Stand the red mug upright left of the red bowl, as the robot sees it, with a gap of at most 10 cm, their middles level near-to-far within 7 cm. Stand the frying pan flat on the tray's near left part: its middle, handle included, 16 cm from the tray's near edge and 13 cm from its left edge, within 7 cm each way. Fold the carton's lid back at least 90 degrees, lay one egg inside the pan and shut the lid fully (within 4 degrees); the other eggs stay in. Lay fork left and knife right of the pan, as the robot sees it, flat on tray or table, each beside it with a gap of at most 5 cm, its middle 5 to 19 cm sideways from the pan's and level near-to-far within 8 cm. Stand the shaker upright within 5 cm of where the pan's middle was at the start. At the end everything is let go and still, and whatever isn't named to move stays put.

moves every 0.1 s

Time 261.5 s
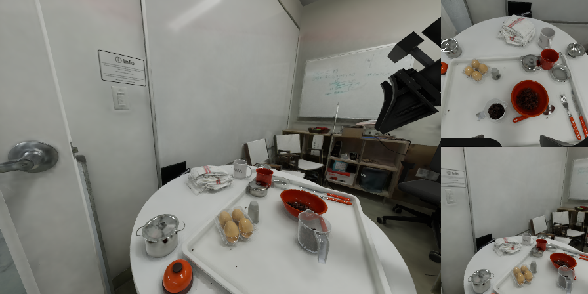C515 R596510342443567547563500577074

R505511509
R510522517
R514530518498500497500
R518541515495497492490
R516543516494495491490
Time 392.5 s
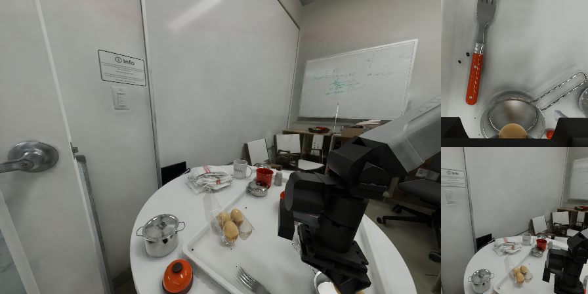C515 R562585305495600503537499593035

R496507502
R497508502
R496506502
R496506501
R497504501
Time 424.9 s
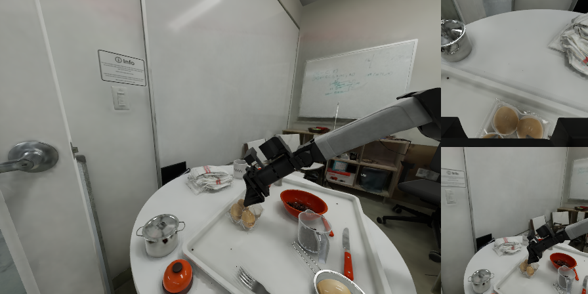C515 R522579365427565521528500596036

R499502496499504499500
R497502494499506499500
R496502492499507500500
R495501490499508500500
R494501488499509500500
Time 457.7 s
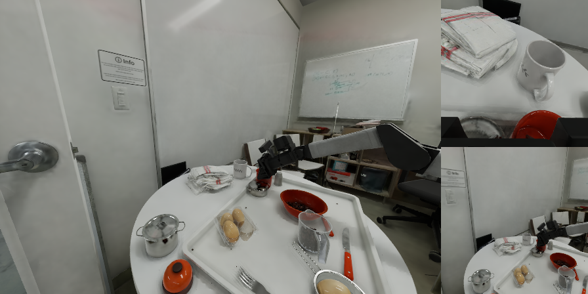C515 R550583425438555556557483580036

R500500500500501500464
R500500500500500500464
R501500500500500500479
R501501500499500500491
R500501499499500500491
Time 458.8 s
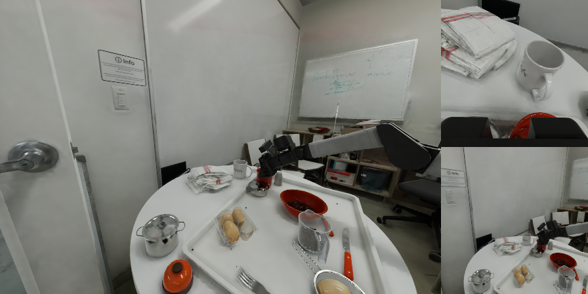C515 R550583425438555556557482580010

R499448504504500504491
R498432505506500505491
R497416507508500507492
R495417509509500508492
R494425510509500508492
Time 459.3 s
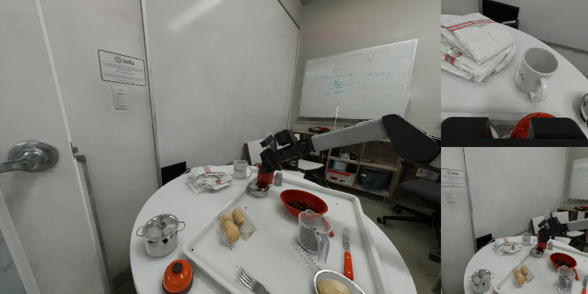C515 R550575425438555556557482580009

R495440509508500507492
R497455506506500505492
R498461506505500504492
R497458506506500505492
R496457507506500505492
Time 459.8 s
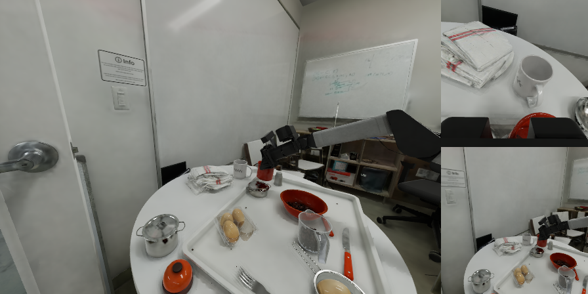C515 R550570425437553557558482580009

R497461507506500504492
R497471506504500503492
R499486504502500502492
R500498502
R501502501
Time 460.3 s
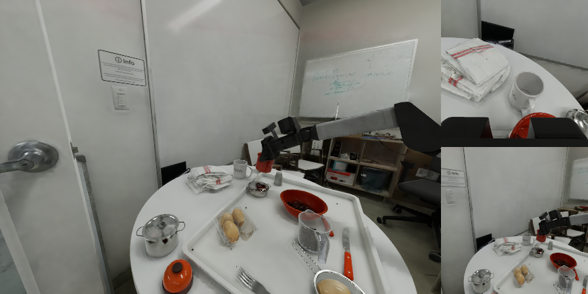C515 R549561426436548559558481579009

R501503502
R501503501
R501502501
R500503501
R499502500
R499502500
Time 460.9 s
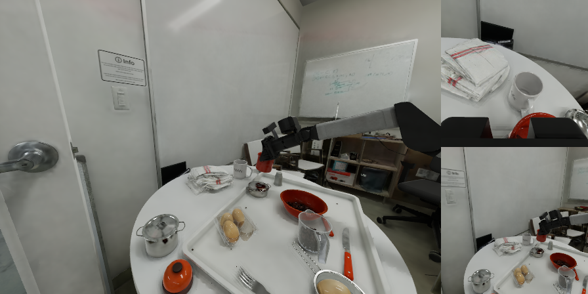C515 R549561427436548560559481579009

R499503500
R499504500
R500504500
R500506499
R501508499
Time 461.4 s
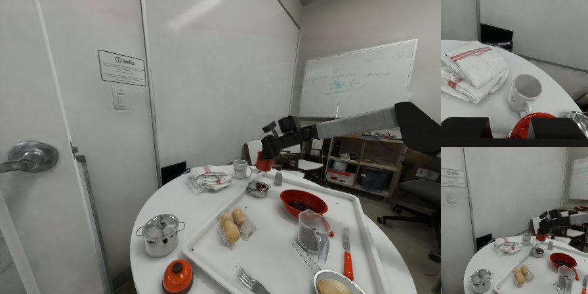C515 R549559427435547560559481579009

R501508499
R501507499
R498507486
R494506474
R494506459
R489491452
R485474452
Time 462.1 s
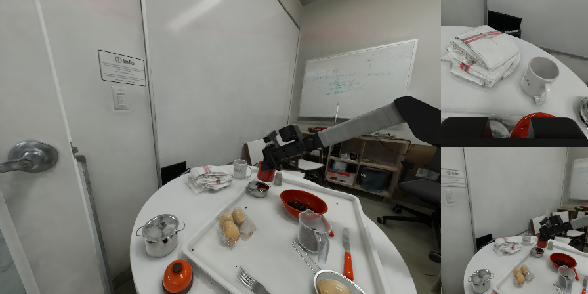C515 R549569416436552557557483580009

R485465455504500503492
R489467457504501503492
R494476457503502501492
R499485468502503500492
R499489466501502500492
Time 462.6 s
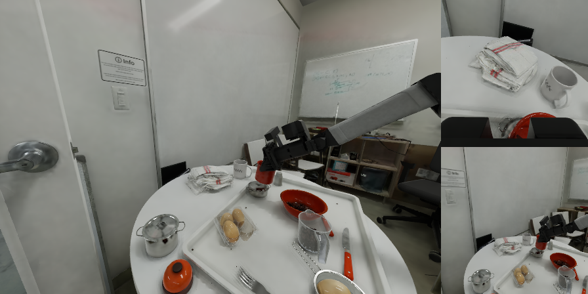C515 R543563399432548556555483582009

R498488463
R498485458501502502492
R496481466502501502492
R495481464502501503492
R496482462502501503492
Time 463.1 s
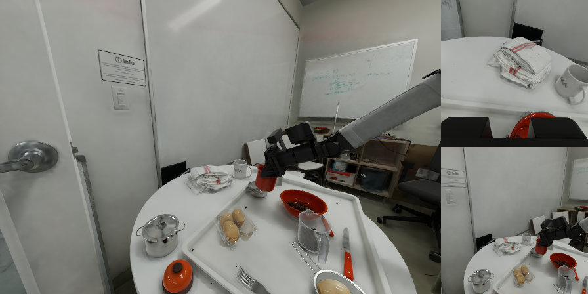C515 R540563385430547554554484583009

R498485457
R499487466501501501492
R498488464
R498488463501501502492
R500488459501501502492
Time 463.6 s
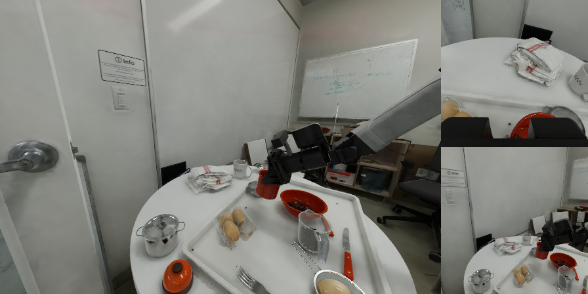C515 R538562370429546552552485584009

R500488467501501502492
R499488465501501502492
R499488467502502503492
R502489472502503502492
R502490473501502501492
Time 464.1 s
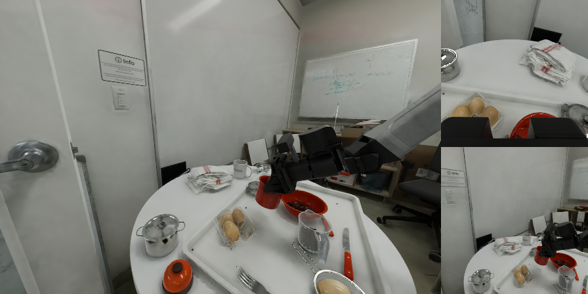C515 R535562357426545550550487585009

R503490478501503501492
R504489485502503501492
R504488487502503501492
R505488487502503501492
R505488489502503501492
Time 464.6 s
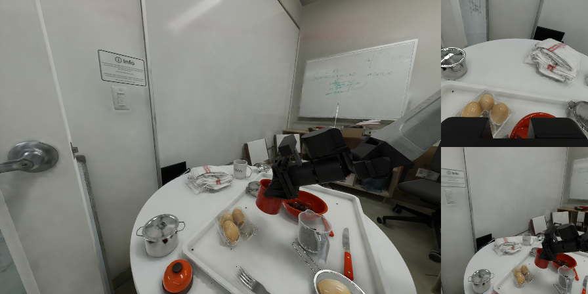C515 R534562351427545551551487585009

R505489489502503501492
R504489489502503501492
R505490491502502501492
R505489491
R506489491
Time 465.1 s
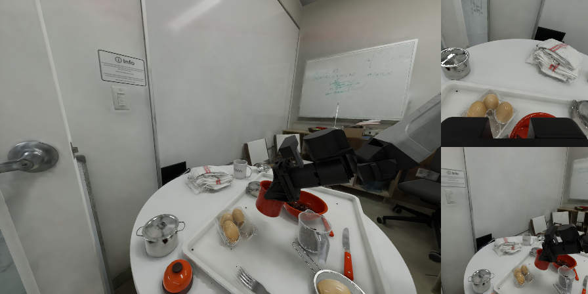C515 R533562349427545551551487585009

R505489490
R504489490
R505489492
R506489494
R506489496502503501492
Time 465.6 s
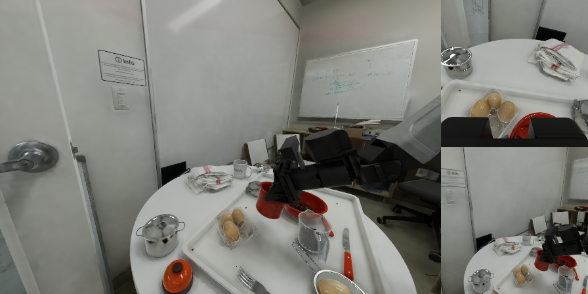C515 R533562347427545551551487585009

R506489496502502501492
R506489496
R506489496
R503490497
R502494498
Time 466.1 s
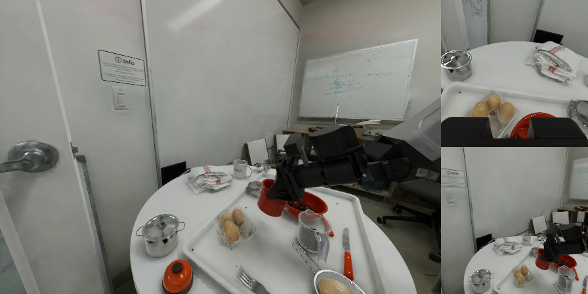C515 R534559346427543552552486584009

R502499500
R502503500
R501503500
R501502500
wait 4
R500509500499500498492
R500517500499500497492
R500528500498500495492
R500539500497500493492
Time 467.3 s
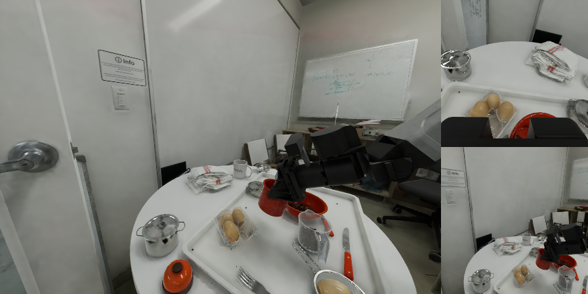C515 R535561346428544553552486584009

R499548500497500492492
R498548501497500492492
R496534501498500495492
R494525502499500497492
R493521503499500497492
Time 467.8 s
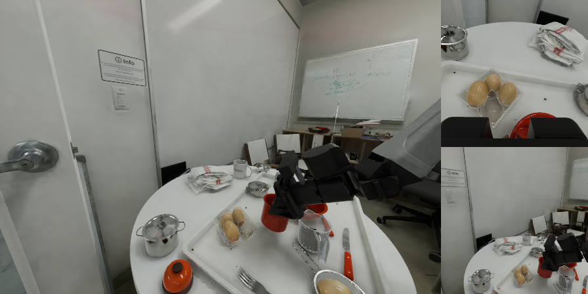C515 R536573345431551552551484584009

R493522502499500497492
R495521502499500497492
R497522501499500497492
R496521501499500497492
R496521501499500497492
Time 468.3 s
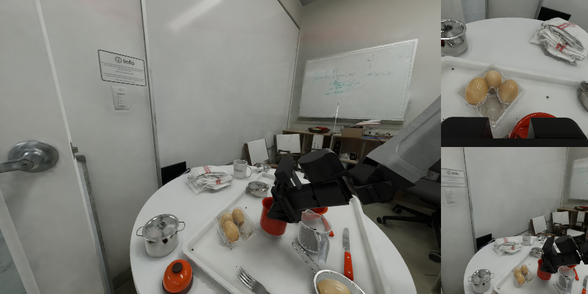C515 R536577346432553551551483584009

R496519502
R496519501
R496520501499500497492
R496518501
R496515501
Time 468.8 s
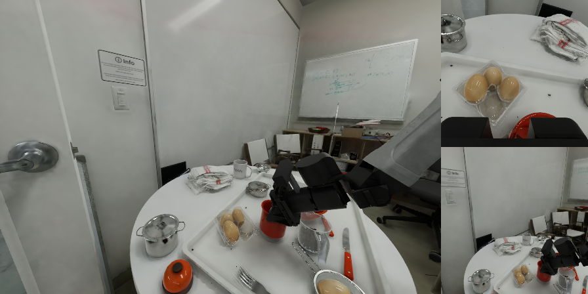C515 R536579346433554551551483585009

R497514501
R497514501
R497514501
R497514501
R499513500
R501508500
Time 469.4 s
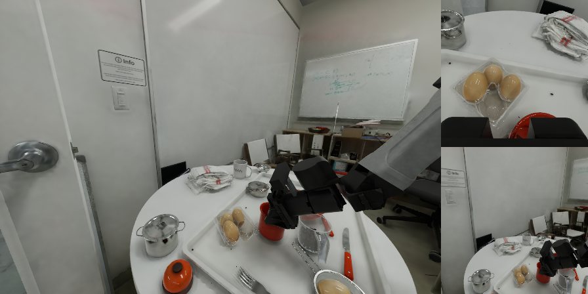C515 R535582346434555551551483585009

R500503500
hold
hold
hold
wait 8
R500501500500500500520
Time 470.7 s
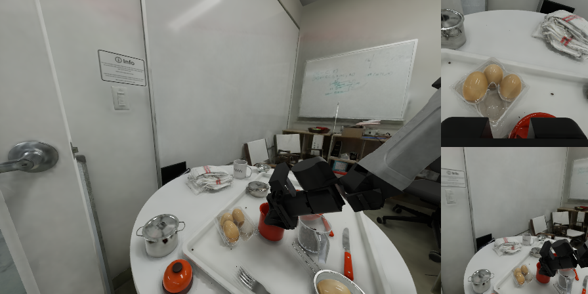C515 R535582346434555551551483585010

R501502500500500500520
R501501500500500500518
hold
hold
hold
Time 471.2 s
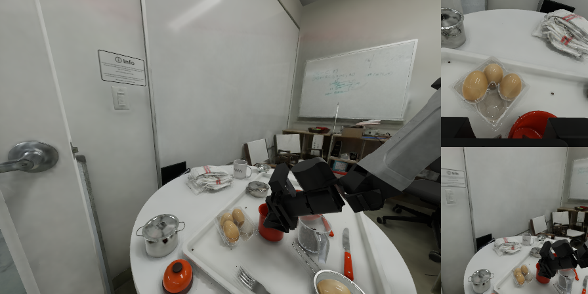C515 R535583346434555551551483585028

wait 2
R499494499
R499488498
R496475497499500499500
R493461496498500499500
R490441494494499498507
R488425493491498497507
